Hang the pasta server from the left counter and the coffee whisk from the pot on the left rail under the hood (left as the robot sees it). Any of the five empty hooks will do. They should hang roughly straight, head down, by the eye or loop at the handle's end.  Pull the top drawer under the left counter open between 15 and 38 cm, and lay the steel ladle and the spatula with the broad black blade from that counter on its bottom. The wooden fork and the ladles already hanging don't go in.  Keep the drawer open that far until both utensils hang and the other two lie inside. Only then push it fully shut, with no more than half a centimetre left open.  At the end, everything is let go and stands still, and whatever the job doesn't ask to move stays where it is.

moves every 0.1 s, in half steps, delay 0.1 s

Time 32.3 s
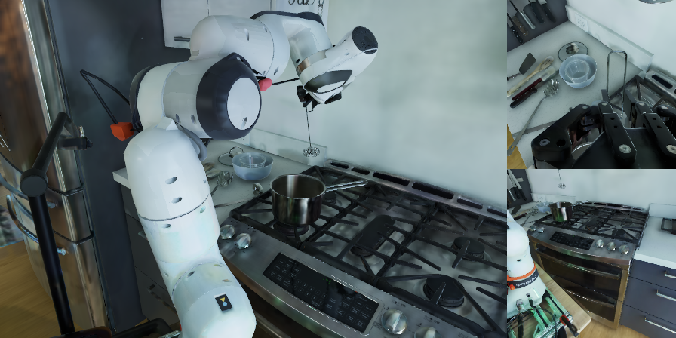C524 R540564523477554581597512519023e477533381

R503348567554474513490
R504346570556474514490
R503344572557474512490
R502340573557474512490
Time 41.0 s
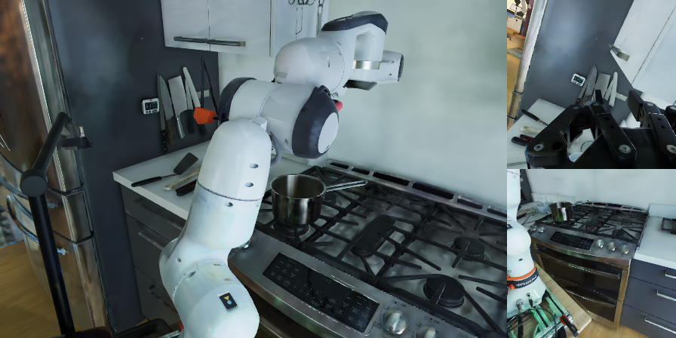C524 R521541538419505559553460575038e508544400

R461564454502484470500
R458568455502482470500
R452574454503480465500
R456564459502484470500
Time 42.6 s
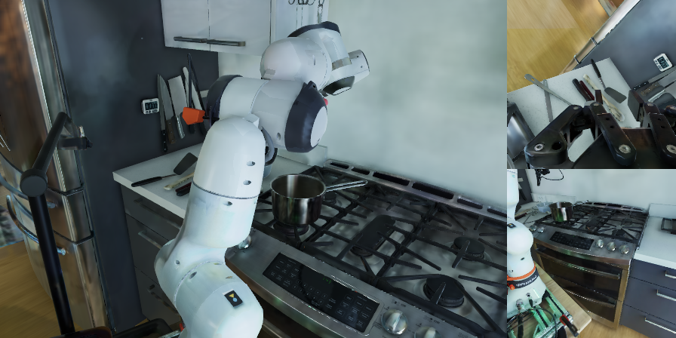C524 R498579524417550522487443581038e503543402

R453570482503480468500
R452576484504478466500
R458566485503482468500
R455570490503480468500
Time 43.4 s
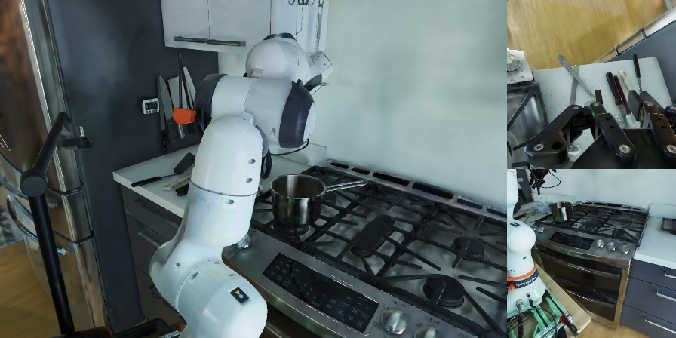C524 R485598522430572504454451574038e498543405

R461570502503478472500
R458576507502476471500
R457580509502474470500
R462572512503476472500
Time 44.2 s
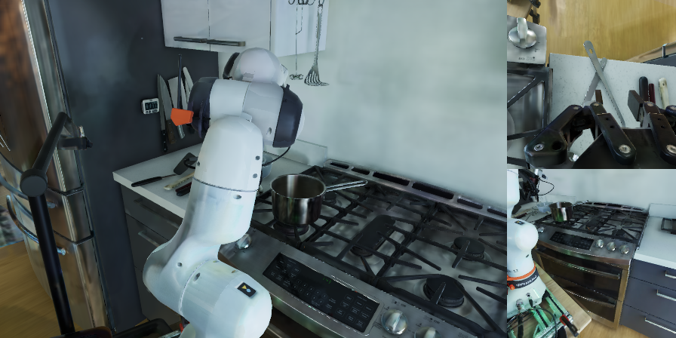C524 R472620524453588488426469559038e494547413

R457570525502474471500
R460562524501476473500
R455564526501476473500
R456562529501478473500
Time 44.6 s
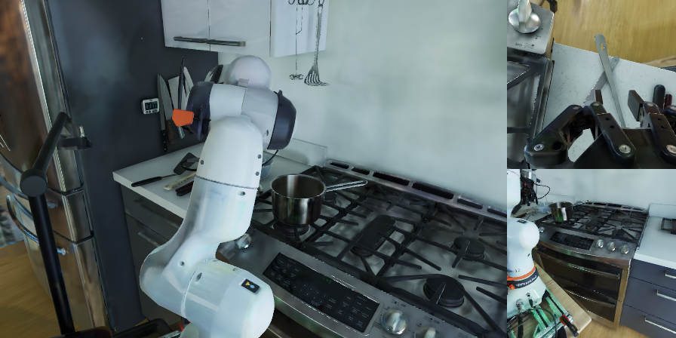C524 R465631525468593481415480548038e491550419

R460558529502480474500
R472538524503486481500
R477530522503488486500
R485524519503490486500
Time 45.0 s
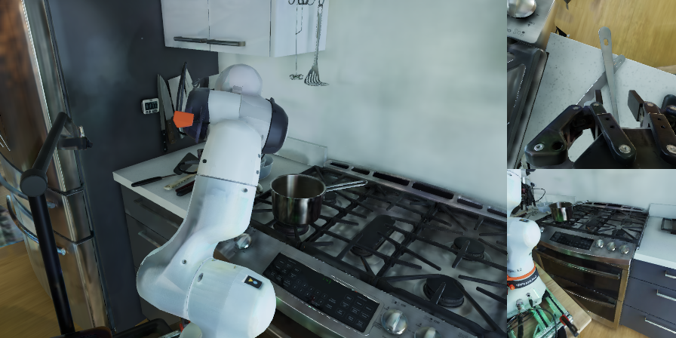C524 R459640527479595478409489540038e488555425

R488522519503490486500
R487522516503492486500
R486518513502492488500
R489514512501494489500
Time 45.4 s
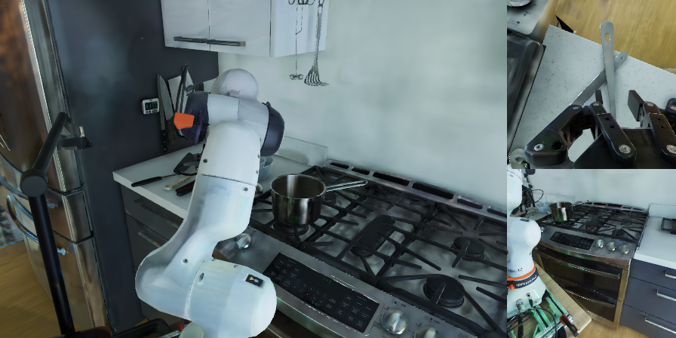C524 R457644529485596477407494535038e487557428

R491512513501494489500
R492510511501494489500
R491510509501494489500
R493506505500494491500
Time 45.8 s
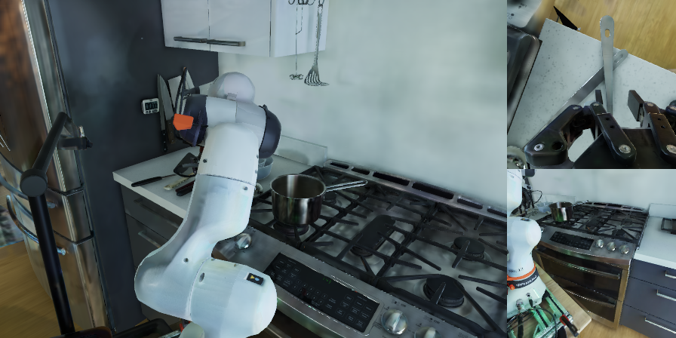C524 R456646530489597477406497533038e486559430

R496500503501496494500
R501496503501498494500
R504492502
R504492502
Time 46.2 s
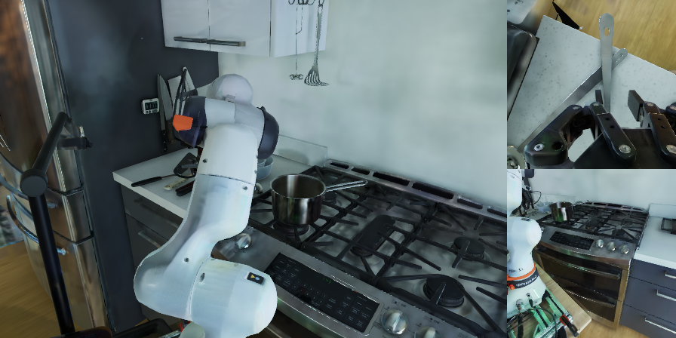C524 R455647530490597477405498532038e485560430

R502492501
R501494498
R499494497
R502496496
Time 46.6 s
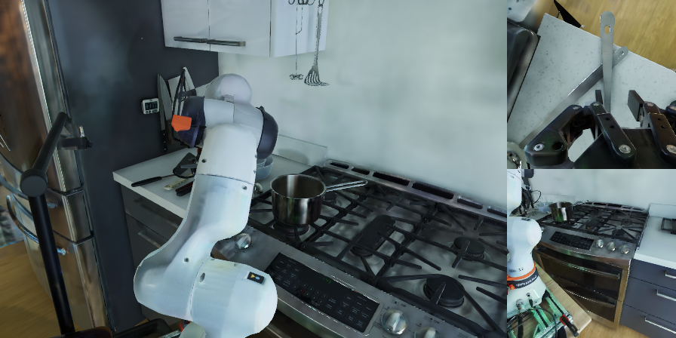C524 R455647531492597477405499531038e484560431

R502496496
R504498497
R504498497
R502498496
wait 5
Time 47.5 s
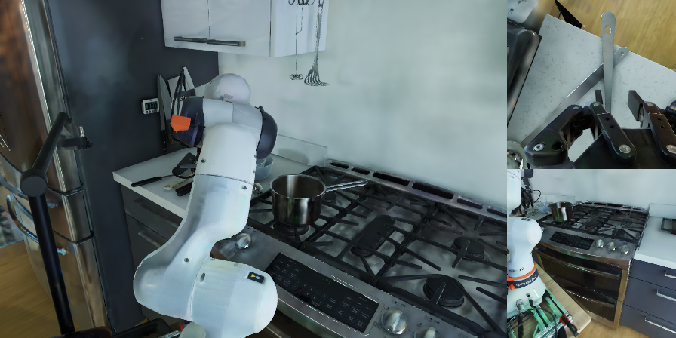C524 R455646531492597477405500531038e484560430

hold
hold
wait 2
R498528495499500502490
R497548492500498500490
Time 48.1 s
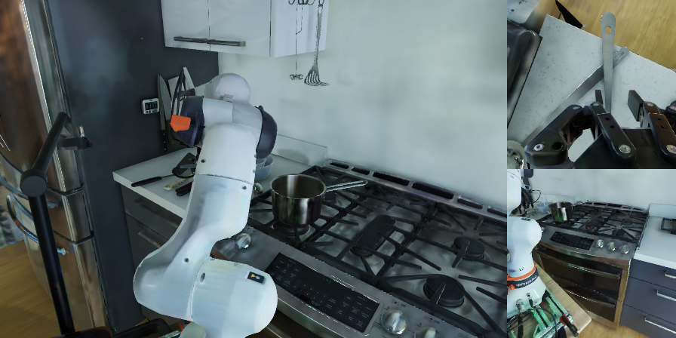C524 R455647530492597477405500531036e484560430

R497560494502498501492
R497562501
R499556506
R501544512
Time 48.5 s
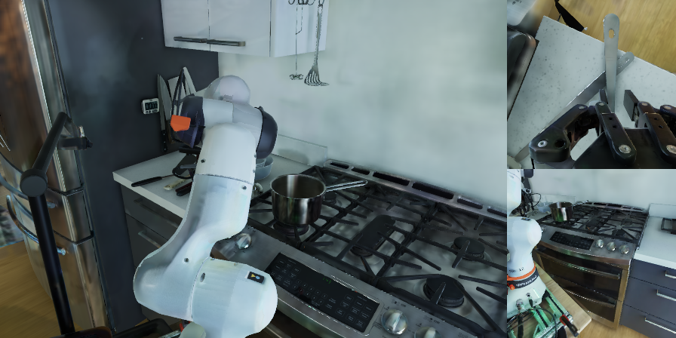C524 R455655528493597475405501531028e484560430

R501538514
R500534518
R500530518
R499530520
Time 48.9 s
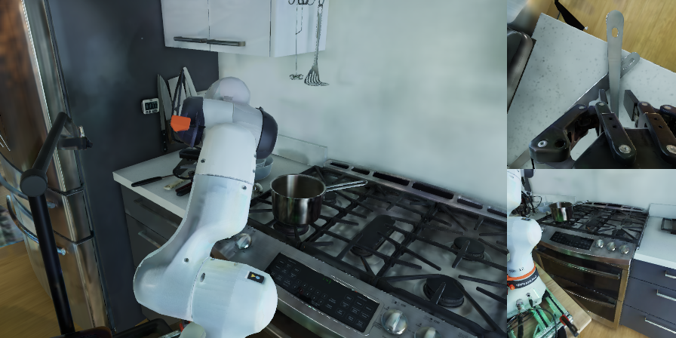C524 R455658527493597475405501531028e484560431

R499530520
R499528520
R497528519
R497526519
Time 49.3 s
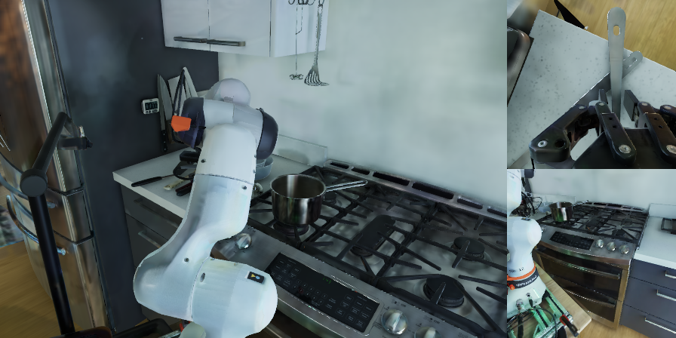C524 R455660527493597475405501531028e484560431

R497524519
R497522519
R499520520
R499518520504500502472
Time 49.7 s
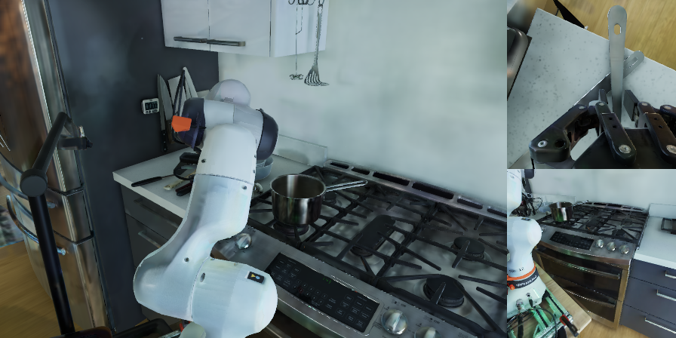C524 R455661527493597475405501531026e484561431

R499518520504500502472
R497516519504500502475
R497514519504500502484
R497506514504500502489e503510508
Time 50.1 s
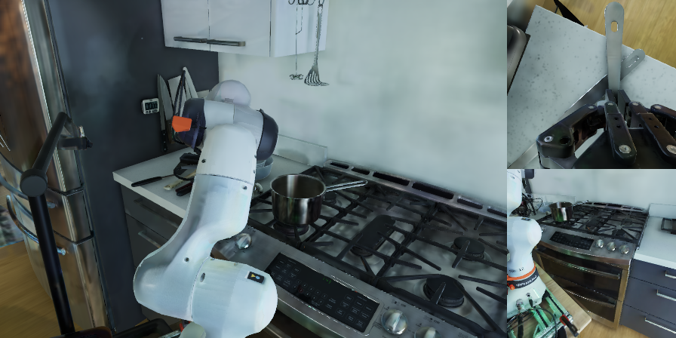C524 R455661528493597476405501531011e484561431

R497506514504500502489
R497506514504500502489
R497506514
R497506514
R498506512
R497506510
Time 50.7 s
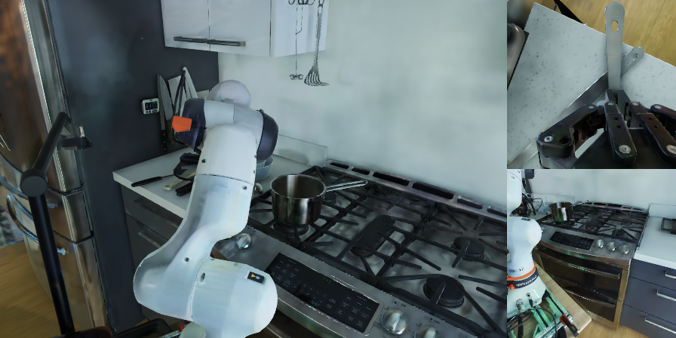C524 R455661529493597477405500531011e485561431

R498506508
R497506505
R500506504
R501506503
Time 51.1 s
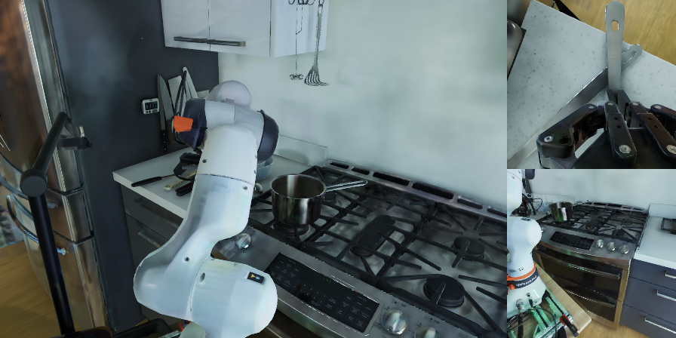C524 R454661529492597478405499530011e485561432

R502506501
R504506500
R504506500
R504506500
R500462487
R497418476
R506380467499506506490
R515346454496510512490
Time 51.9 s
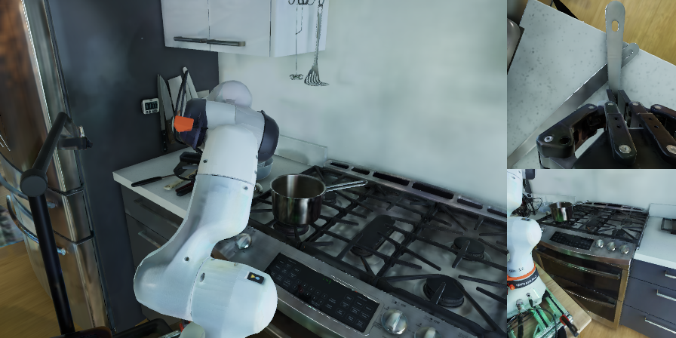C524 R454658530491597479405498531011e485560430

R514368451494508511490
R532370449494514520490
R540378449494518529490
R552376448493522539490
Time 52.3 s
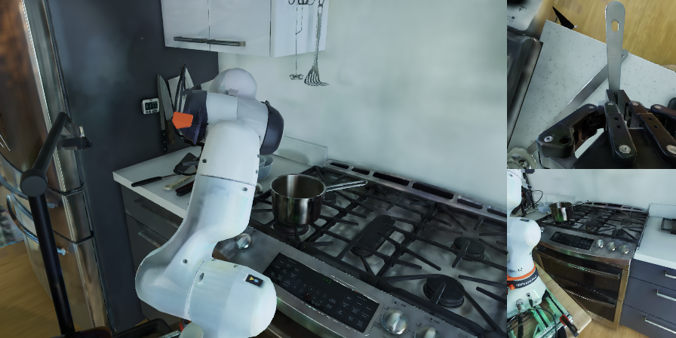C524 R459641529481596480408490538011e488555425

R562370447493524544490
R565366446495526545490
R557362447495526545490
R551360450496526546490
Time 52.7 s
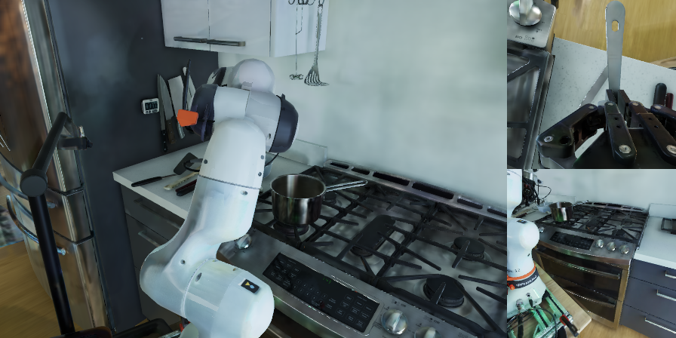C524 R472626526458589483420472553011e495551418

R546360452496526546490
R543362457496524546490
R544364460496524546490
R543366466495524547490
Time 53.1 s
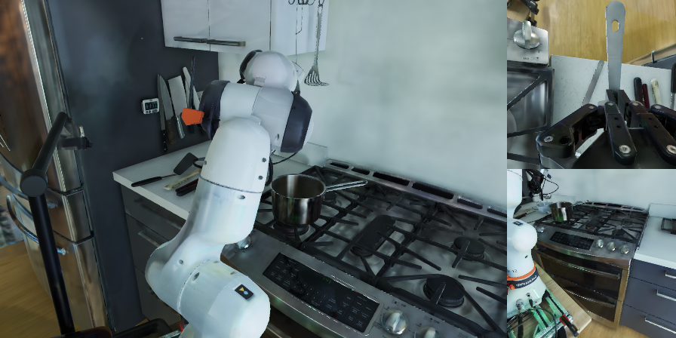C524 R483608522435576492439455566011e501548412

R543366470495524547490
R542368477495526547490
R540368480493526548490
R539370487491526547490
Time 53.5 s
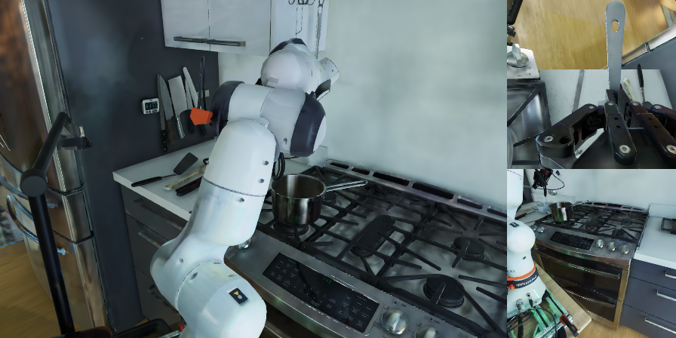C524 R492595521421561501458446573011e506548409

R537370490490524549490
R536374496490524549490
R537374499492524550490
R537376503492522550490
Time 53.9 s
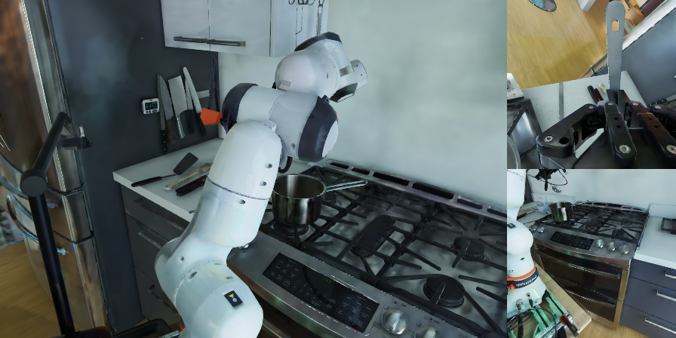C524 R502580522410540514487442580011e511550407

R537376503489522551490
R536378505489520551490
R536380505489520551490
R535380507489520551490
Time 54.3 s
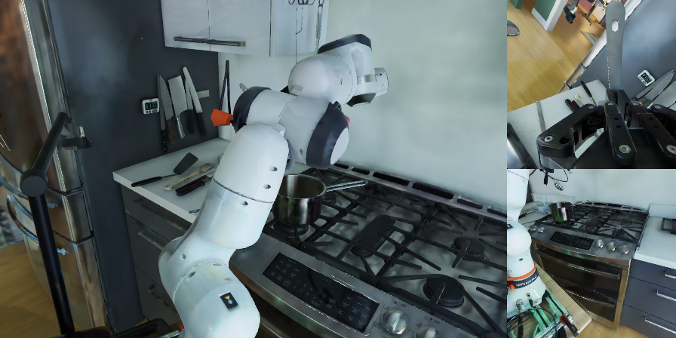C524 R510568525406522525509445583011e515551405

R534380509490520549490
R535382511490520549490
R533386515490522549490
R533388519489522551490
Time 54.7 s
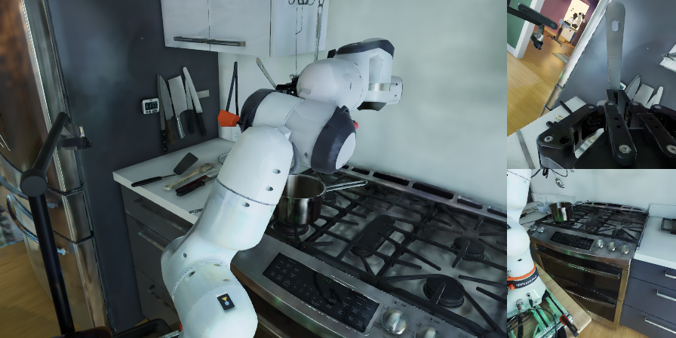C524 R518555528407501536531454583011e517552404

R532392521489524551490
R529394522487524550490
R528394519487524550490
R527392517486524549490
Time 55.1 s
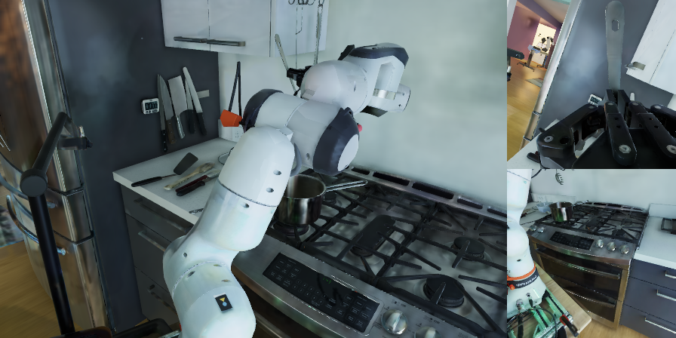C524 R527543534414481547551468580011e518551402

R526392516486524547490
R522394514485526546490
R520394513485526546490
R506404514487522538490
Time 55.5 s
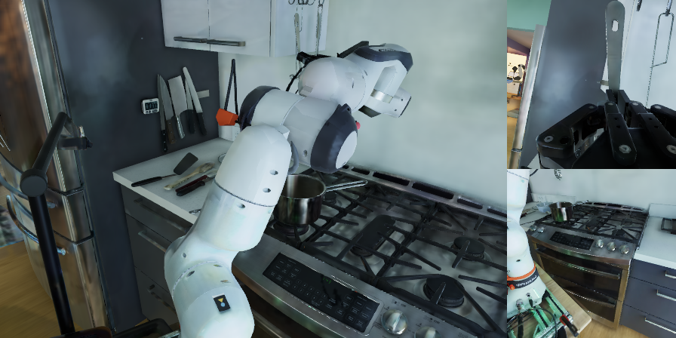C524 R536530539429464560568489573011e515549400

R492410516489518533490
R474428516493510521490
R464442513495506513490
R461452509498502508490
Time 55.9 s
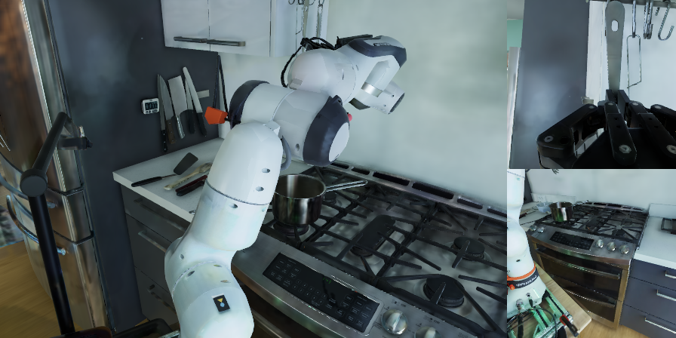C524 R535523543436460566572498569011e512546400

R465456506499502506490
R469456504
R473458499
R473456499
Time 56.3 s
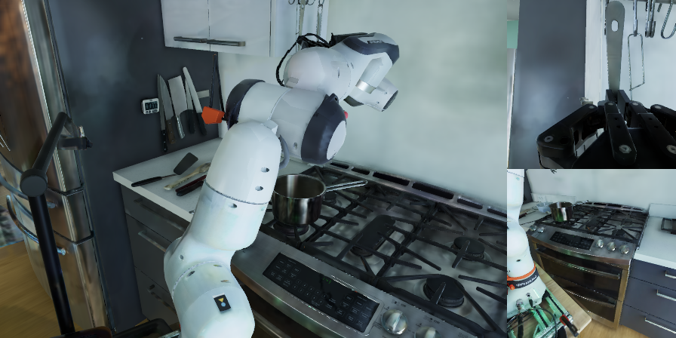C524 R533523545437460566573499569011e511546400

R472456501
R469456504
R470458502
R474458498
